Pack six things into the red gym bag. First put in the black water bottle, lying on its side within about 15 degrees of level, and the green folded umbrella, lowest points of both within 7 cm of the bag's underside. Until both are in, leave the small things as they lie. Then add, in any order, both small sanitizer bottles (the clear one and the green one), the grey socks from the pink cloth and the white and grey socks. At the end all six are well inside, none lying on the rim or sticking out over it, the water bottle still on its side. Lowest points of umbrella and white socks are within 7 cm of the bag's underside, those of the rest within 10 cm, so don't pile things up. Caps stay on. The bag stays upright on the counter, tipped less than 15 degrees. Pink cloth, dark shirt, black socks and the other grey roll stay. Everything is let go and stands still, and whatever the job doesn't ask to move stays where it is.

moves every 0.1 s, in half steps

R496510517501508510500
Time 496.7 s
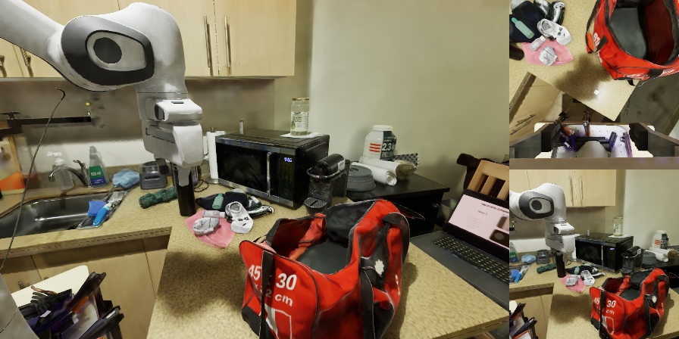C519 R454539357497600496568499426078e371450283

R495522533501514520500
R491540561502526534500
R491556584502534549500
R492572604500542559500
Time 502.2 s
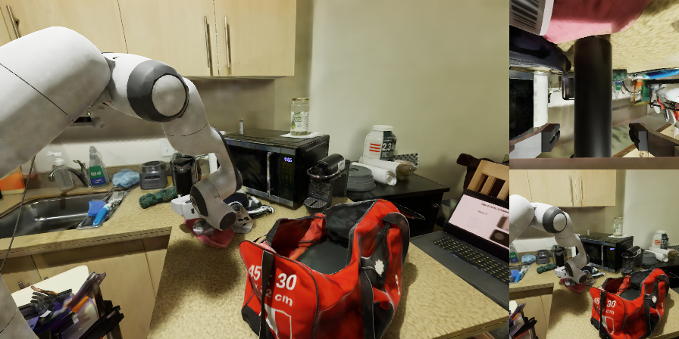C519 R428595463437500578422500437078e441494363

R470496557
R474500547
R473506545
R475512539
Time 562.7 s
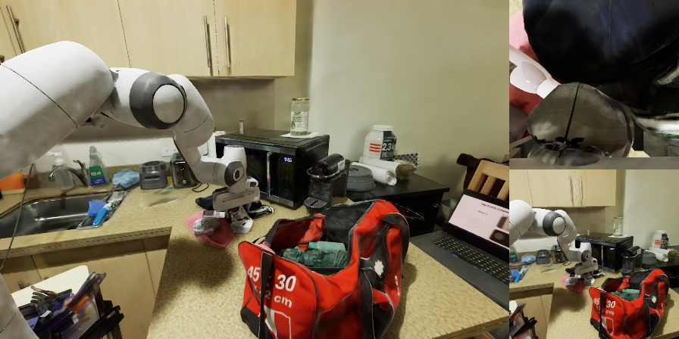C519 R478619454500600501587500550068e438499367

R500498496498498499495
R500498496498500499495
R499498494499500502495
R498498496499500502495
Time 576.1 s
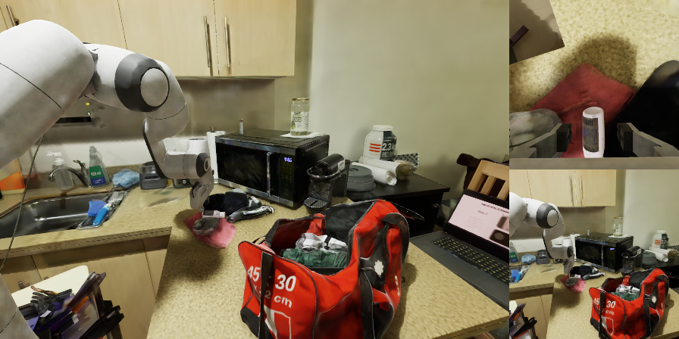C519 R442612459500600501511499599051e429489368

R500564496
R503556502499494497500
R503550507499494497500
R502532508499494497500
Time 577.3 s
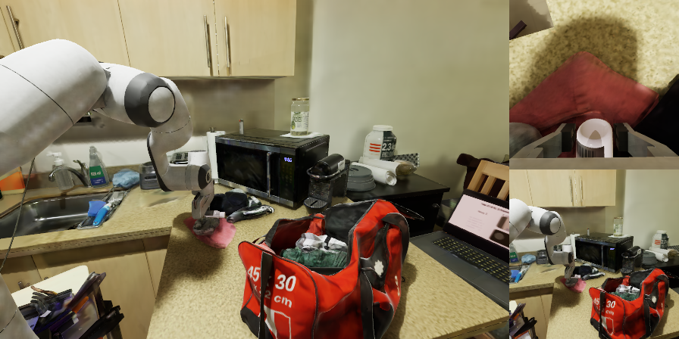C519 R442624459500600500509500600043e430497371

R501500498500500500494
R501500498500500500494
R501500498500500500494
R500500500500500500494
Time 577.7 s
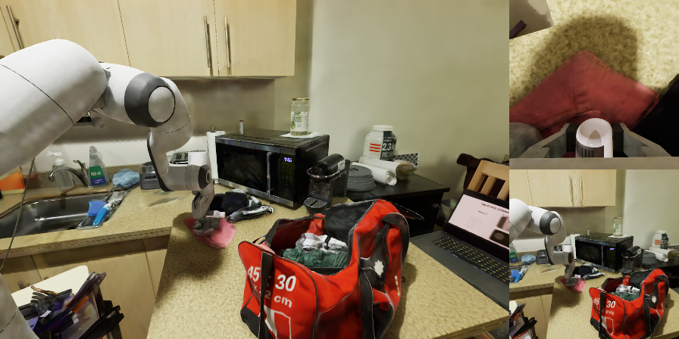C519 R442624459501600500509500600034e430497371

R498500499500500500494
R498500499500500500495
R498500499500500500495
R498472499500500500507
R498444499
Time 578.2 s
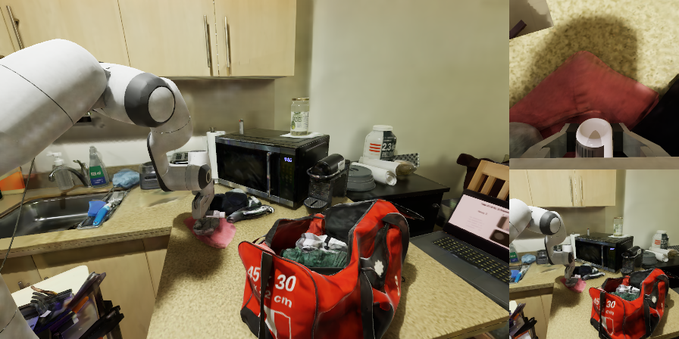C519 R443623459501600501509499600034e430496371

R498408499
R498374496
R494368487
R489374476495500504500
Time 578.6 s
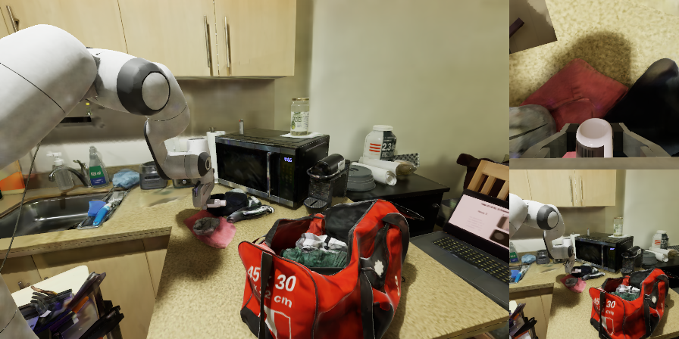C519 R444612463503600503508497600034e429491369

R486412470494502506500
R486450467495502508500
R485478469495502508500
R485490471495502511500
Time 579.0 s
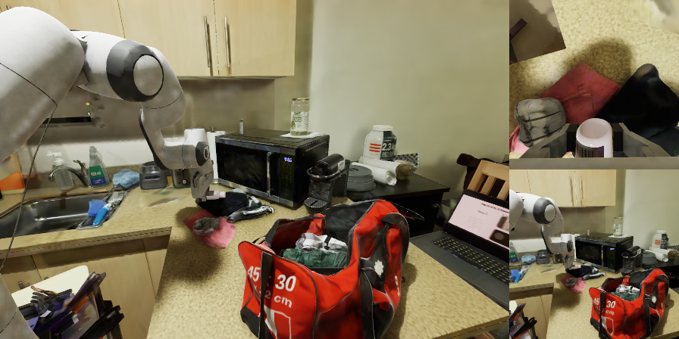C519 R444603462505600502508498600034e428484366

R486492474496502509500
R486488477496502509500
R489486481497500508500
R493484486
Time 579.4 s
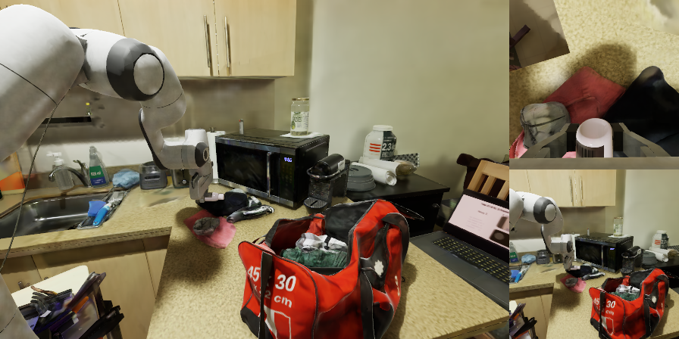C519 R443603460501600501509499600034e428483365

R497486491
R499492494
hold
R499504502
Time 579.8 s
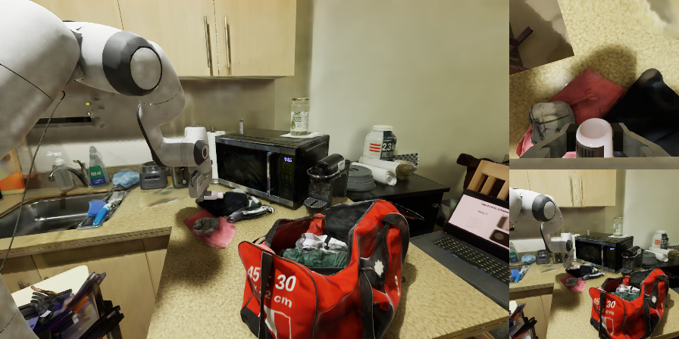C519 R442601458500600500508500600034e428481363

R501506503
R502504504
R501504506
R501504506
R501504506
R501504506
R501504506
R501504506
R501504506
R501504506
R501504506
R501504506
R501504506
R501502506
R502502504
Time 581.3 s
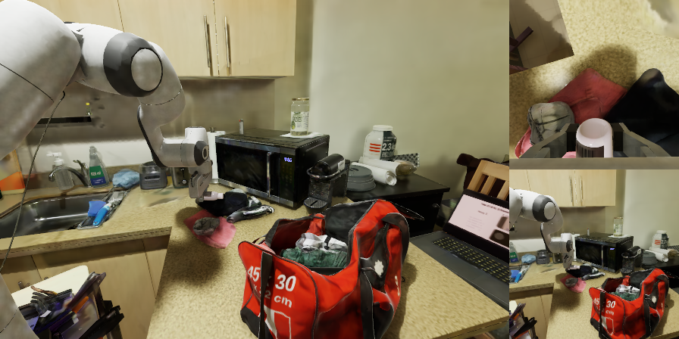C519 R442601459500600500508500600034e428482364

hold
hold
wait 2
R520488480502502501500
R543478459505502503500
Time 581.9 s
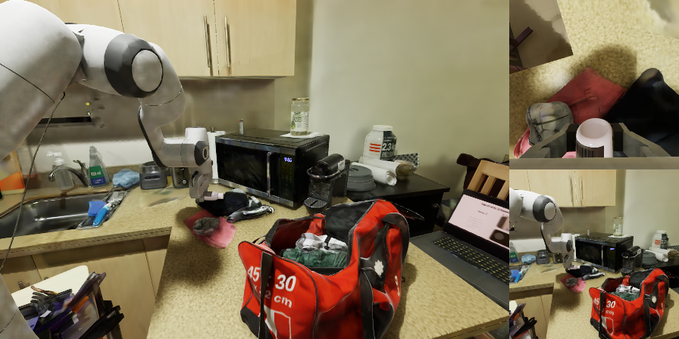C519 R443601459500600501509499600034e429482363

R575460429507504507500
R597444398511506509500
R609428373514508511500
R610416357514508511500
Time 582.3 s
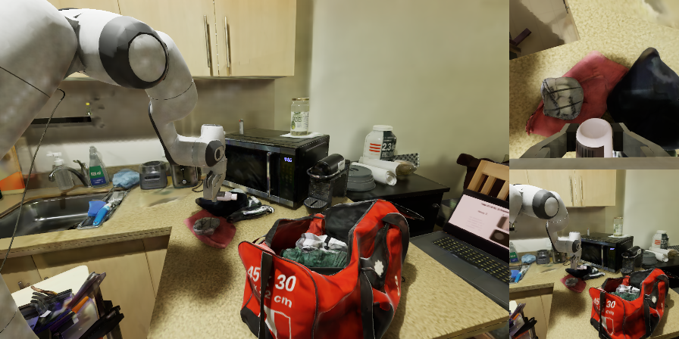C519 R457598451496600505511495599034e435479357

R607414350514508511500
R601416348514508511500
R597424351514508511500
R596432352513508509500
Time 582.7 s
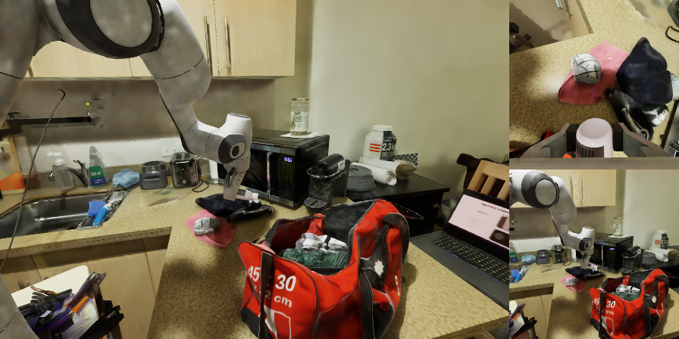C519 R480586430488598515517487598034e442469338

R597442353513508509500
R597448353511508509500
R598456356510506511500
R597460358508506510500
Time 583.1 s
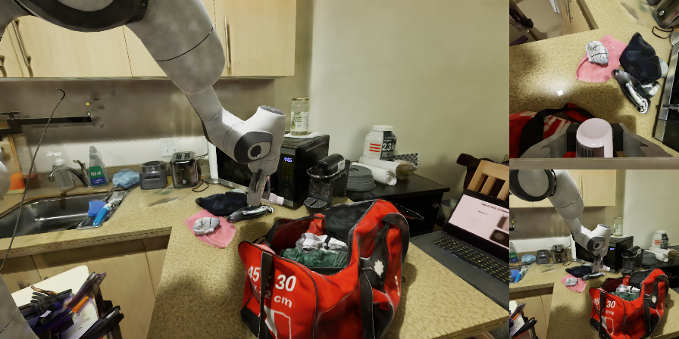C519 R500579410484596523522481596034e445465324

R599468362508506510500
R603474367507504512500
R595498376507504512500
R590524384508504510500
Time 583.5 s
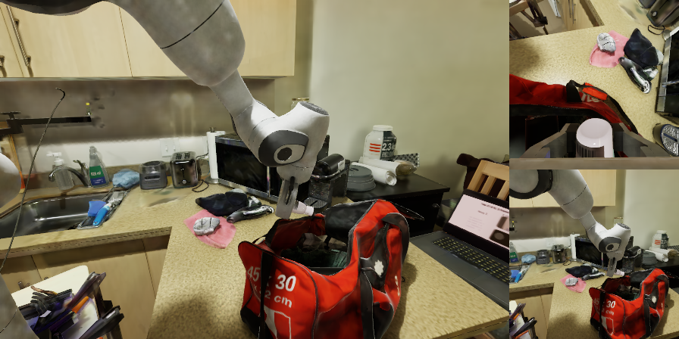C519 R516576391481595527525478594034e447464314

R553572415506504509500
R519612441506502509500
R488630471505500508500
R473632490
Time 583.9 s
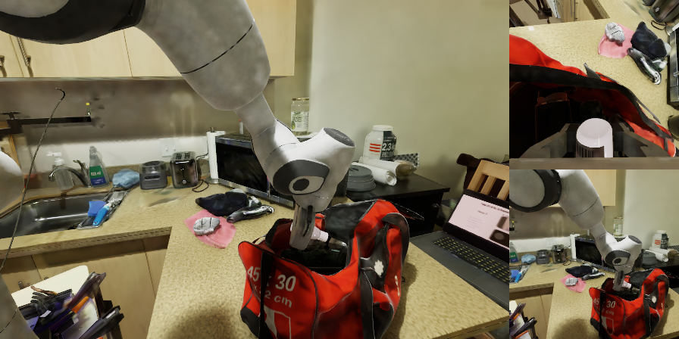C519 R522590379478593531528476593034e455471309

R469610497
R470590495
R475566491
R477550488493498496500
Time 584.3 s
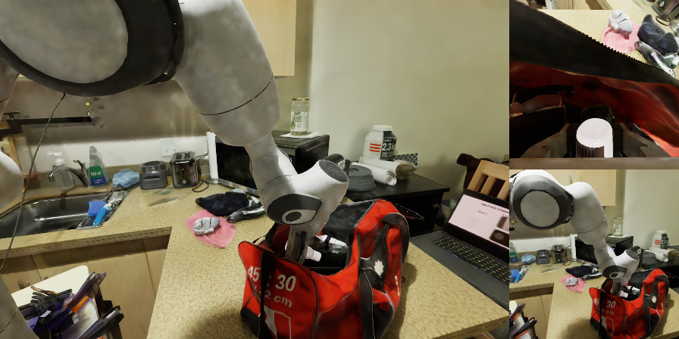C519 R519604379476591533529474592034e461479310

R483528486493498496500
R485514486493498496500
R489506488493496496500
R489502488493496496500
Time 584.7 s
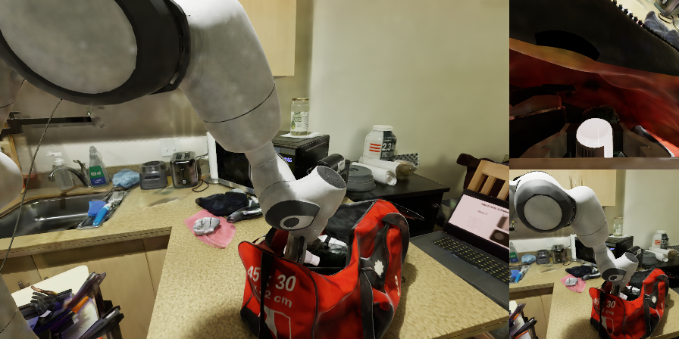C519 R519607379476591533529474592034e462481310

R489502488493496496500
R489502488493498496500
R489502488495500497514
R489498491497500498513
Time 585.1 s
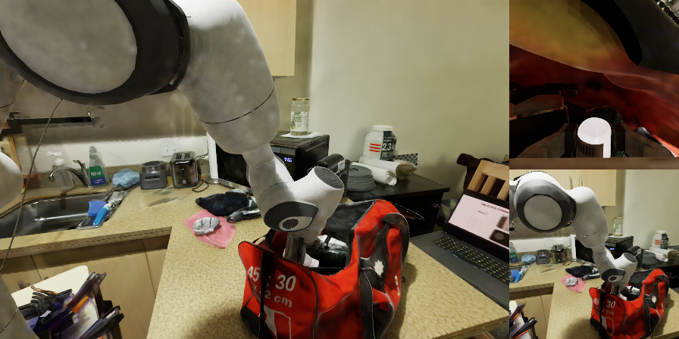C519 R518608378477592531527475593043e462481310

R493494493496502500508
R496492495
R498492496
R499494497
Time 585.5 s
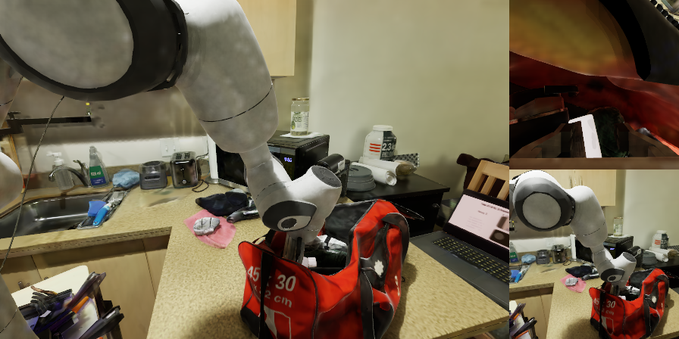C519 R517607378478593530528476593044e462480310

R499496497
hold
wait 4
R507472493
R515444484
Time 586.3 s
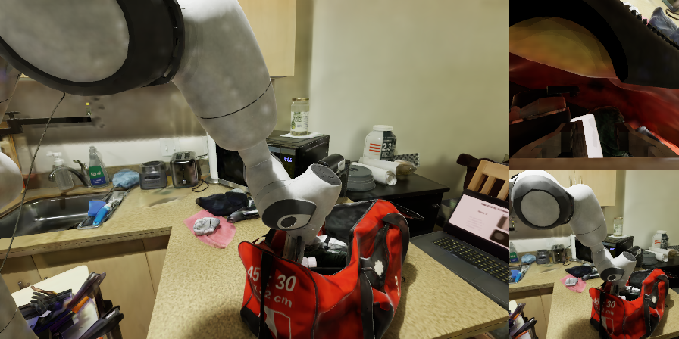C519 R518606377478593530528477593044e460478310

R528402487498492503500
R539370492498486506500
R517348514498486503500
R493340533499488502500
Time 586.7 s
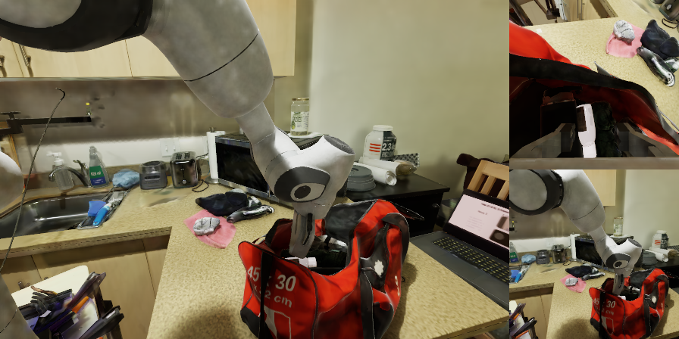C519 R521589376476594525523480595044e454471310

R439388565496488495500
R394434591495490492500
R359486607492490490500
R344516611490490486500
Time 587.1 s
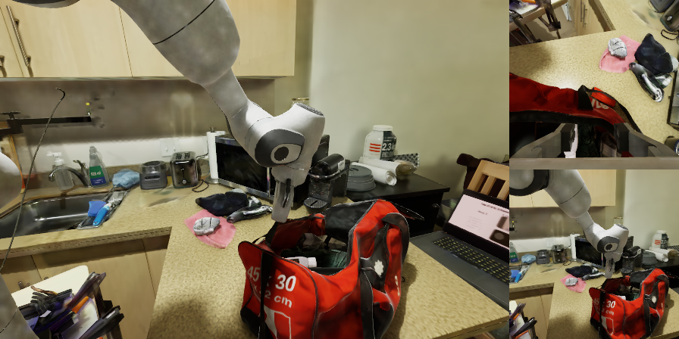C519 R511577387478595521518483597044e446463314

R345532610489490483513
R353534605488490482513
R360536602489490481517
R368536600487490480510
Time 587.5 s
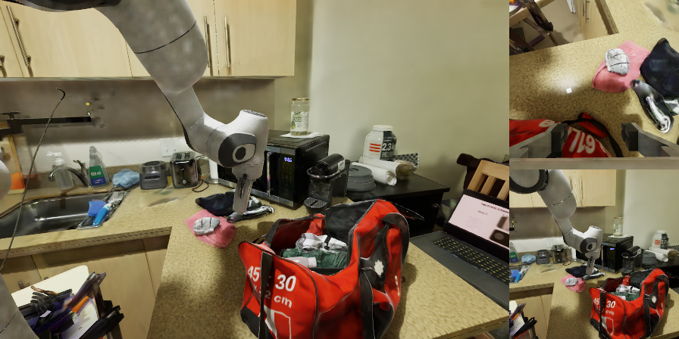C519 R483583407486598511511490599064e439460325

R374540599487490480517
R375542600489490481511
R384552599491492485507
R392564597493492486500
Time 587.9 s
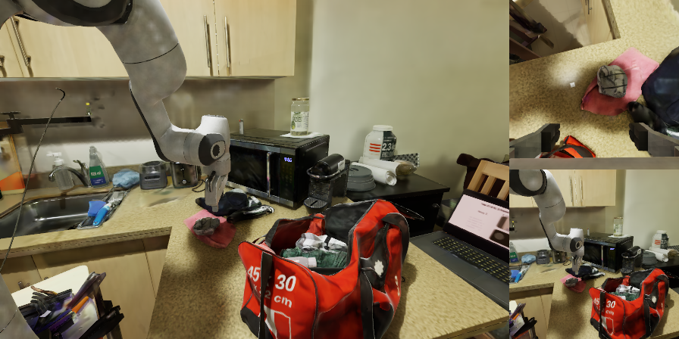C519 R462588421496600503505497600078e433462337

R407582592495494492500
R420594591496496495500
R443596580
R460594572
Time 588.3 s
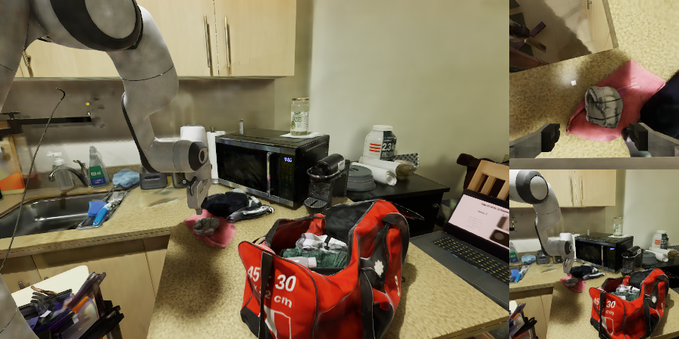C519 R447598431501600499503501600078e430467348

R485572552
R501550539
R510530528
R514518523
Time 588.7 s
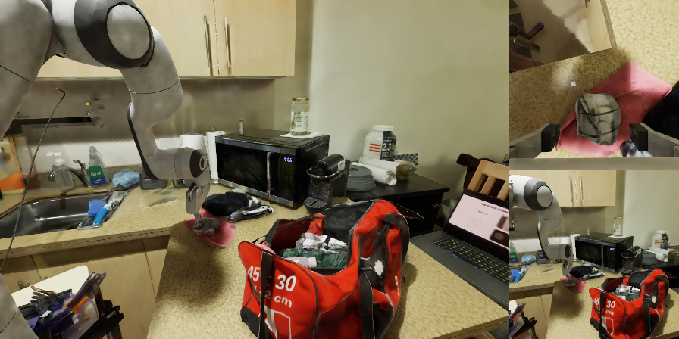C519 R445603434500600499503501600078e431472353

R510514521
R506514520
R504516517
R501516513
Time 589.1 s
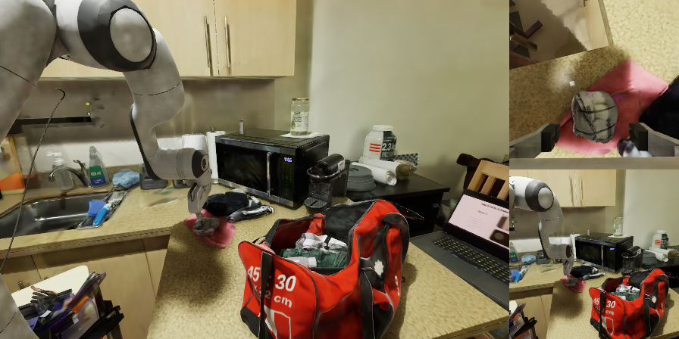C519 R446604435501600500503500600078e431472353

R500512507
R500506504
hold
R500494500
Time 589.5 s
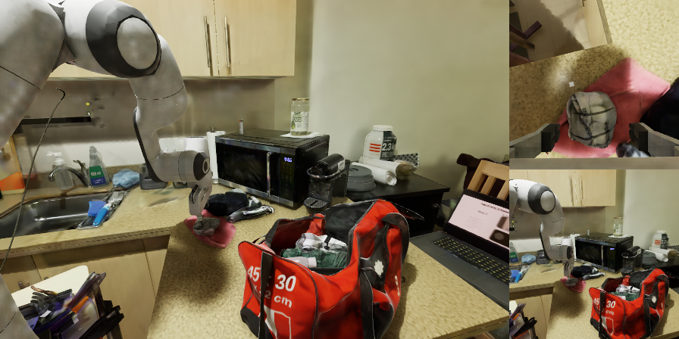C519 R447606437500600500503500600078e433475355

R499492497
R499494497
R498494496
R498494496
R498494496
R498494496
R498494496
R500494496
R500494496
R500496496
